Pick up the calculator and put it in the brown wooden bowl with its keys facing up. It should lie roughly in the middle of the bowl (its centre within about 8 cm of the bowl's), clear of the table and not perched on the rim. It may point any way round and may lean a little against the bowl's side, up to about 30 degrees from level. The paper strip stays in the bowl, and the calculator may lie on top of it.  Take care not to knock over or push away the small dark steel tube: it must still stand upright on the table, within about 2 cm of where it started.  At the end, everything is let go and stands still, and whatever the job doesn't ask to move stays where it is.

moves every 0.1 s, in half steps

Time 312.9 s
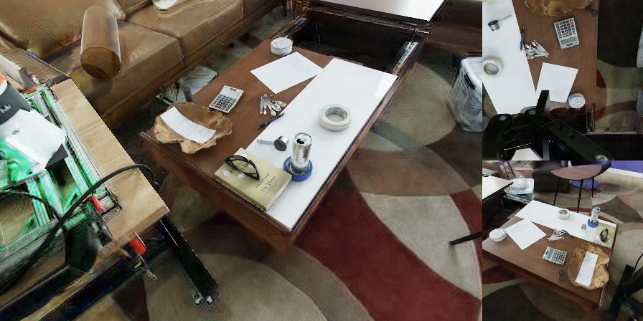C552 R442502430511596524428491569088e357433322

R508528506500508500500
R516554513498514500500
R528598522498526500500
R538630530496536501500
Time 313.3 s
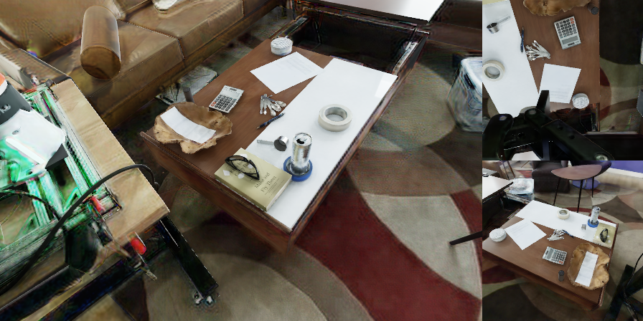C552 R444509432512596524433490573088e359432325

R549658533494542501500
R556672535492546502500
R561678536492548502494
R561678538494550501494
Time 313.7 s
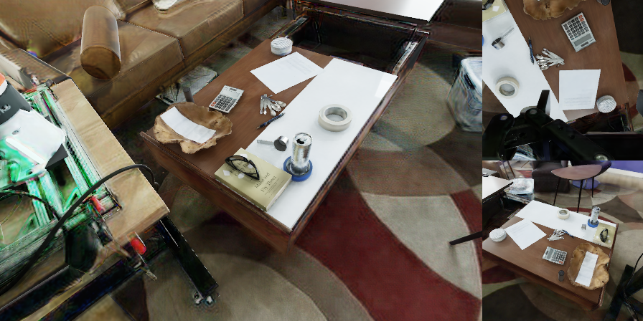C552 R451534437516597518450492586084e369429339

R562678542495550503494
R560678543495550503500
R561678547497550503500
R563676552497550505500
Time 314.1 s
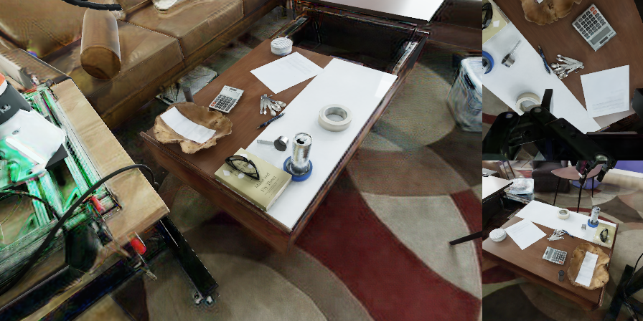C552 R458560441519598511473495596081e388431356

R564678558499550504500
R566680560499552504500
R568682559499552504495
R566684560497550503495
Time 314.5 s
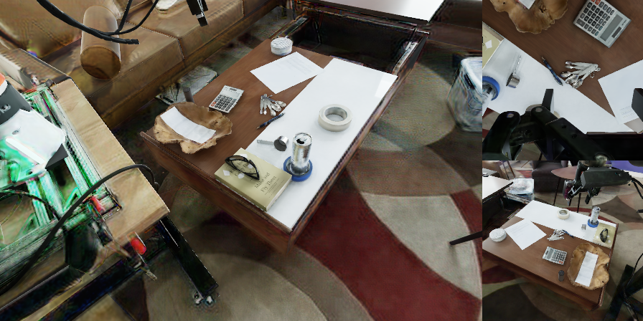C552 R465585447518598505497495600078e408442372

R565686560497550503494
R566686560496548501500
R568686559496548499500
R568686559496548499500
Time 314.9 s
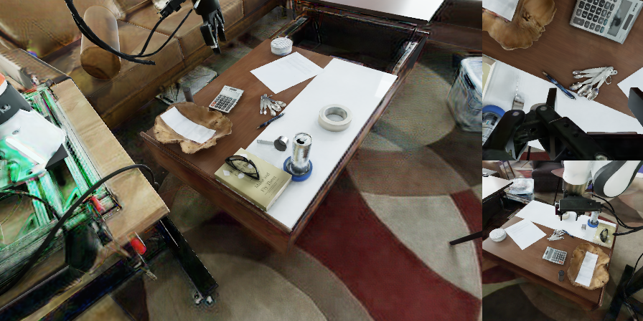C552 R473611453516599499521498598074e420461389

R568686557496548499500
R565684556496548499500
R560678549494540500500
R554672544493534498500
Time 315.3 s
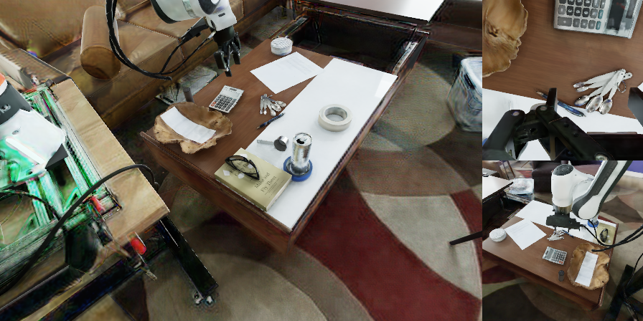C552 R480636459515599495541499591074e426485400

R547662540495524497500
R539654533495516497500
R534640529497510497500
R531628525498506499500
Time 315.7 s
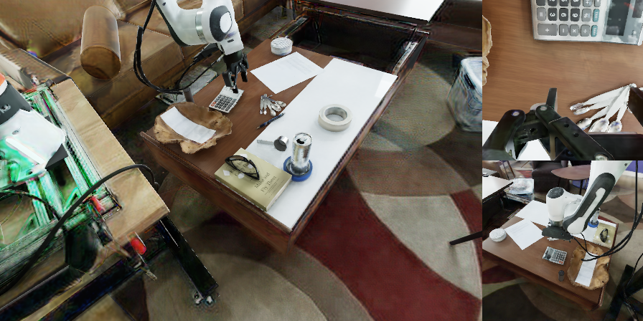C552 R484657462514599493547500588074e428507404

R526604520498506499500
R523582517
R518550514
R513526511
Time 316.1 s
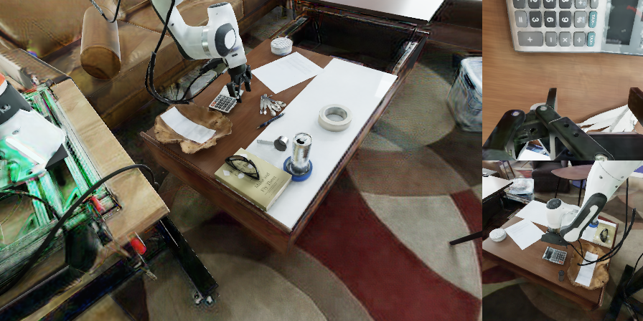C552 R486669464515599493549499587074e427521403

R510510506
R505504503
hold
hold
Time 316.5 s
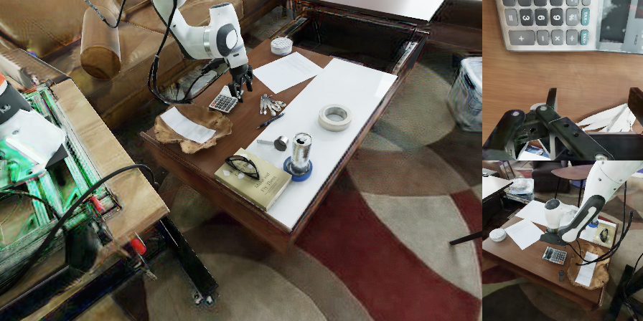C552 R487669465515599492550499587074e427524403

R497504497
R497504497
R499502496
hold
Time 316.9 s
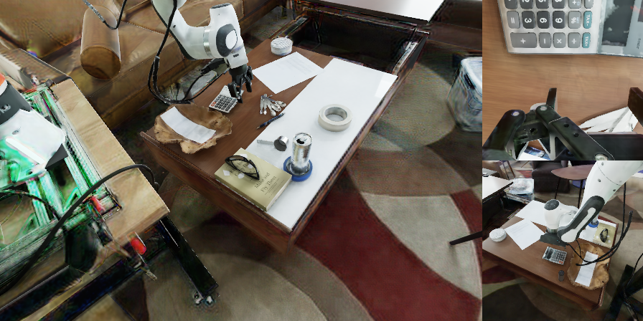C552 R487670465514599492550500587074e427525403

hold
hold
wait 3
R497498505
R494500510500498500500
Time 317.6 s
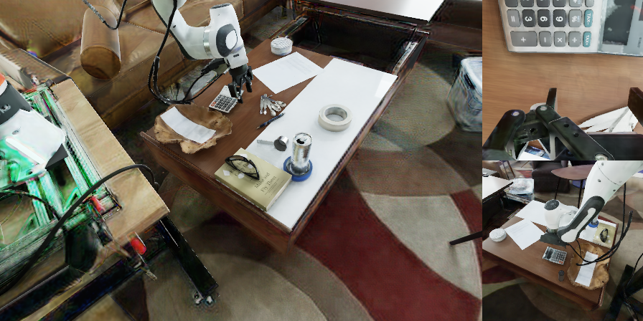C552 R487670465515599491549500587074e427525403

R491502515
R489504515
R493510512
R496516507
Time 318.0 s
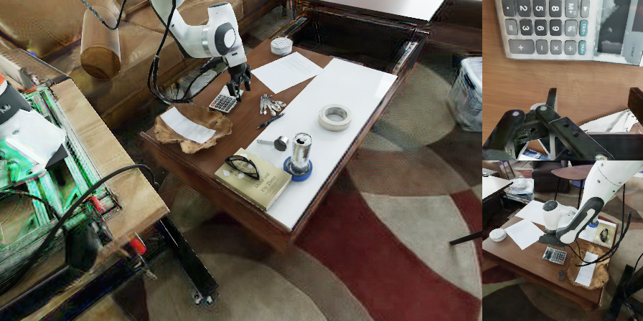C552 R485670467515599491548500588074e426525404

R499520502
R500524500
R500526500
R502524501
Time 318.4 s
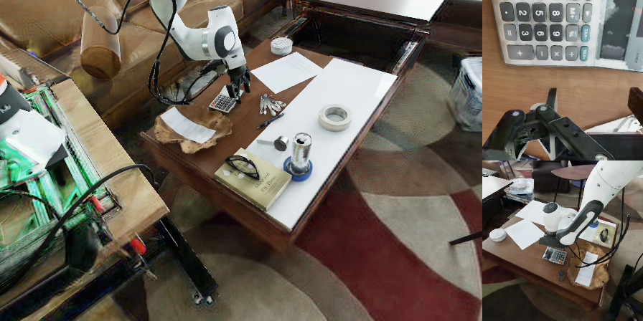C552 R485673467515599491548501587074e425528403

R503524503
R503524503
R501520504
R501520504
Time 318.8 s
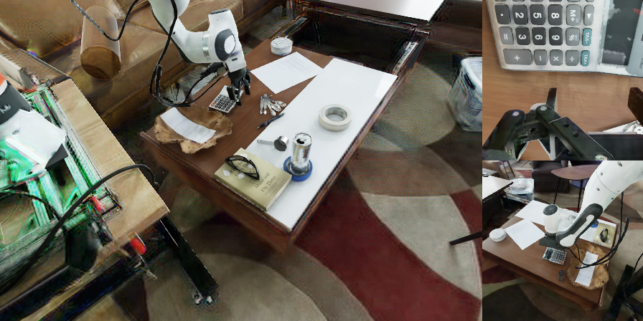C552 R485675467515599491549501587074e425531403

R501520504
R501520504
R502520501
R502520501
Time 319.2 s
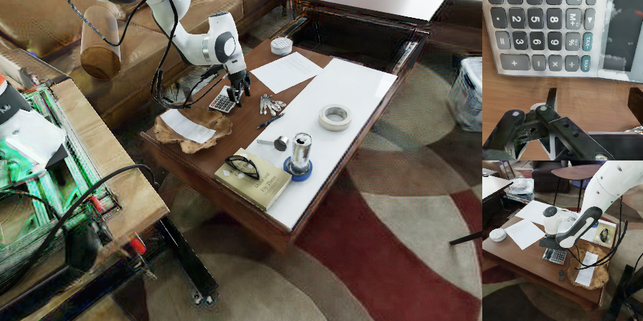C552 R485677467515599491548501587074e424534402

R502520501
R502518501
R500518502
R500518502
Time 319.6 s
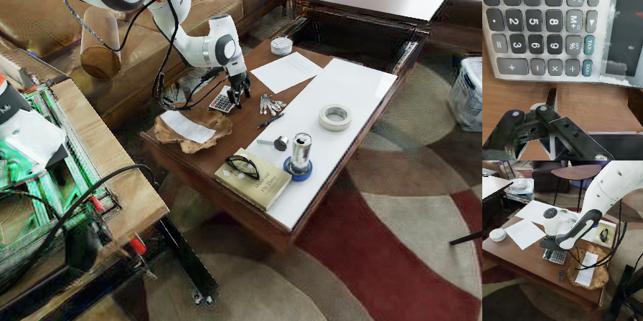C552 R485679467515599491548501587074e423537401

R500516502
R500514502
R500514500
R498514499
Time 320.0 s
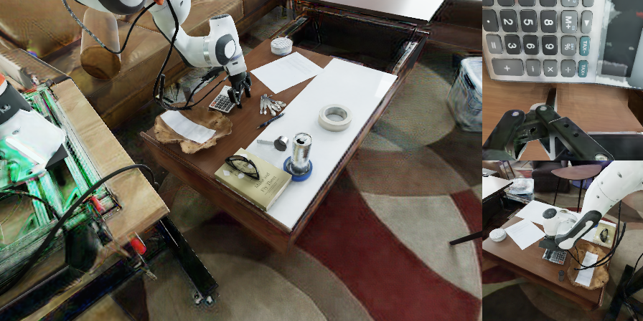C552 R485679468515598491548500588074e423538401

R500500500
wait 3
R497494497
R495488495
R484488502500496500500
R474490511500492500500
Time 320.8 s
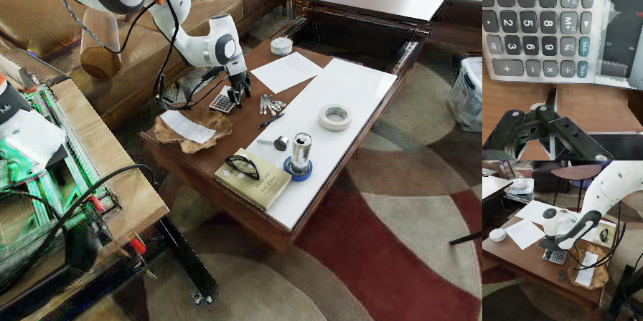C552 R485679468515598491548500588074e423538401

R469490524500476500500
R467492535500462500500
R467492539500450500500
R467494543502442500500
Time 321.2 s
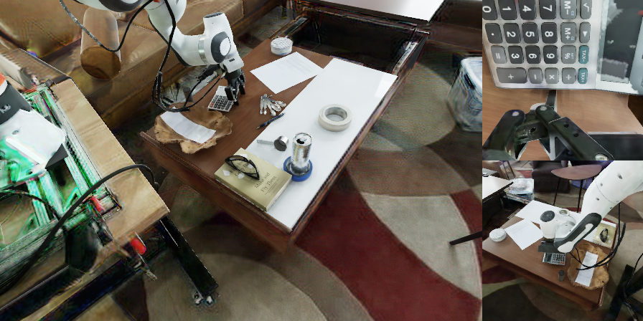C552 R480679474516598493531501595074e421538403

R466494544502438500500
R461496543502436500500
R456498540502436500500
R453498536502436501500
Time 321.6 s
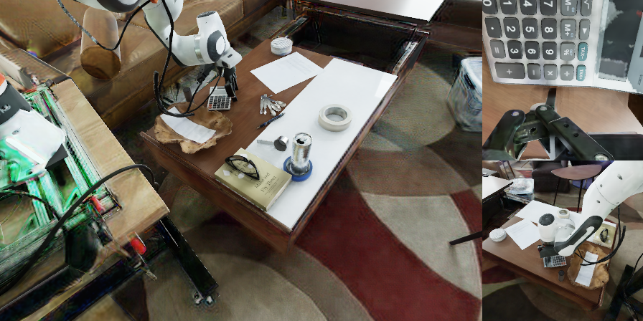C552 R475678480518598499501501600074e420538404

R456498530502444501500
R460498522502452501500
R472490513502468501500
R481482507502480500500
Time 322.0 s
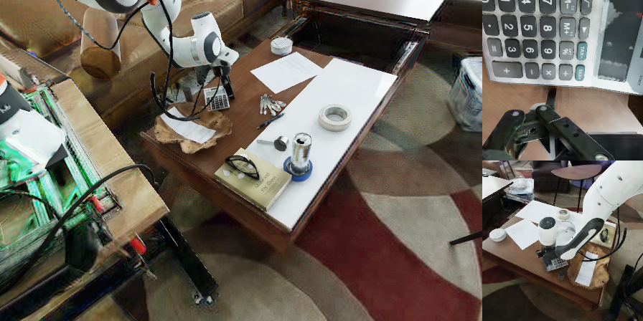C552 R470679484517598503479501598074e419537404

R493460504502490500500
R500442502500494502500
R504428501
R505420497
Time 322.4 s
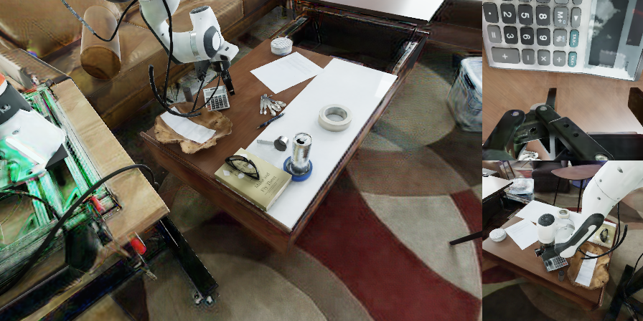C552 R471673486518598504477500597074e420532406

R492434492496490499492
R478454487489484497492
R459468485482472492488
R445476487474464488494
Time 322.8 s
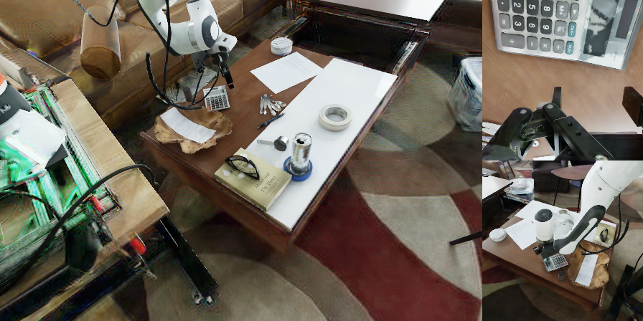C552 R469667487519598501469505595062e419525408

R435476489469458483488
R433472494466454480493
R435470496466452478488
R439470495463450476494
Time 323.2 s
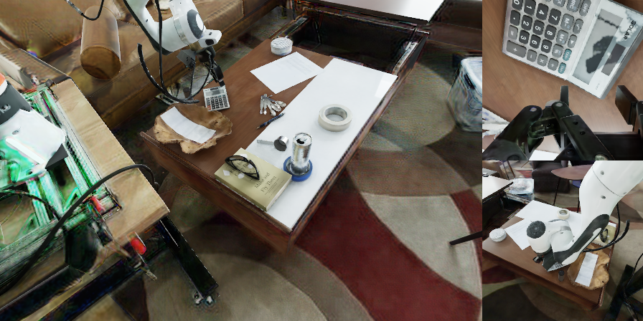C552 R458666488528596492450522584049e411522413

R443474494463448476492
R445480493463448476500
R445488495466448478500
R448492497466448478500
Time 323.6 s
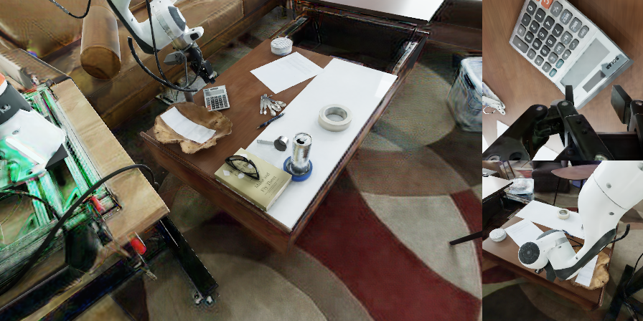C552 R448664488541590484434541563043e400521418

R448498499466448478500
R449506500466448478500
R453510503470452479500
R459512508472456480500
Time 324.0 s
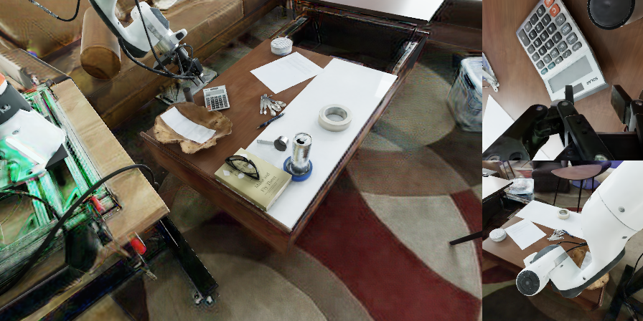C552 R439664487553582480427556538043e391523420

R472512511479464483500
R483510513484470485500
R497508513491480490500
R507504511496486493500
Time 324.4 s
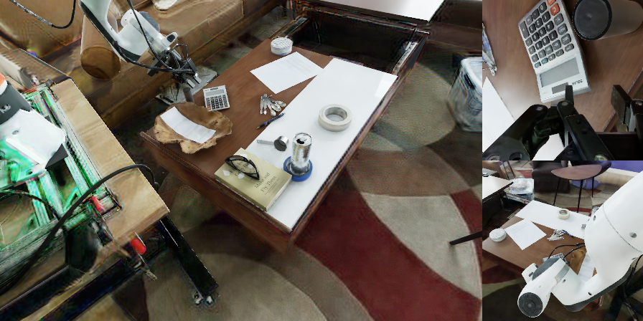C552 R434665488560578480426563523043e385526420

R511502510499492496500
R512502507501494496500
R510502508501494498500
R508504506
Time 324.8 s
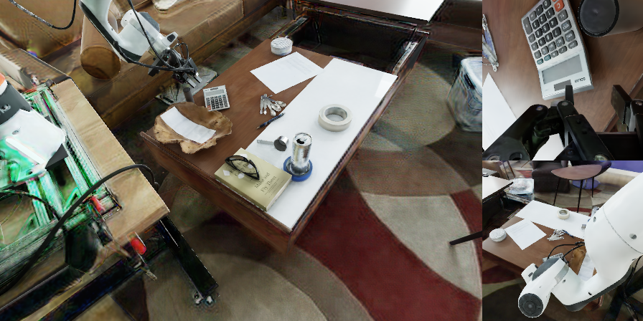C552 R435665488561577481426564521043e385526420

R503504505
R503506503
R501506504
R500504502
